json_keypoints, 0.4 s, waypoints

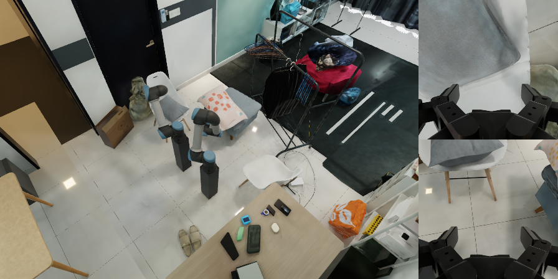R 289 243 631, 11 64 -76, 98 -18 0, 85. L 129 986 567, 26 18 -95, -89 42 -16, 85. Camera -817 -1176 2728, 39 45 -80, 75 -66 0
{"right": {"points": [275.7, 166.4, 723.0, 237.5, 251.9, 631.4, 340.8, 233.3, 631.2]}, "left": {"points": [97.7, 964.2, 680.8, 81.8, 1007.9, 558.4, 175.4, 964.2, 575.4]}}

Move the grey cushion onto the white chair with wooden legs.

{"right": {"points": [275.7, 166.2, 723.0, 237.5, 251.8, 631.4, 340.8, 233.1, 631.1]}, "left": {"points": [189.6, 1001.1, 678.9, 148.5, 996.3, 554.8, 252.6, 1000.3, 564.1]}}
